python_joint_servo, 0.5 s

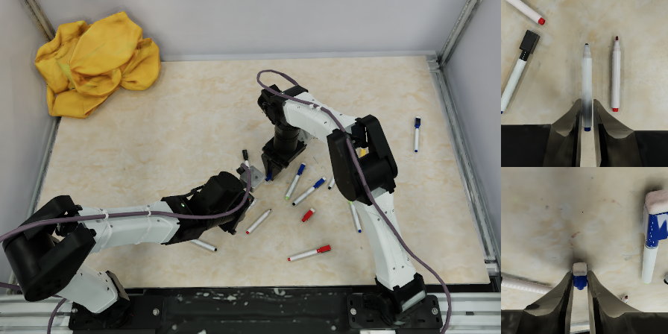R joints 30 134 106 -64 -4 73, 349 -51 16, -8 5 -100, -68 -73 2, 12. L joints -54 86 38 2 -8 -7, 222 31 52, 50 -48 -72, -68 -73 1, 8. Camera -162 -22 975, 48 3 -87, 0 -100 -3
right.servo_j([0.525, 2.334, 1.843, -1.117, -0.069, 1.270])
right.gripper.move(0.012)
left.servo_j([-0.943, 1.507, 0.664, 0.033, -0.136, -0.124])
left.gripper.move(0.008)

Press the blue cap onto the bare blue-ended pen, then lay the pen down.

right.servo_j([0.538, 2.183, 1.717, -1.139, -0.070, 1.326])
right.gripper.move(0.000)
left.servo_j([-0.941, 1.553, 0.710, 0.036, -0.136, -0.122])
left.gripper.move(0.000)
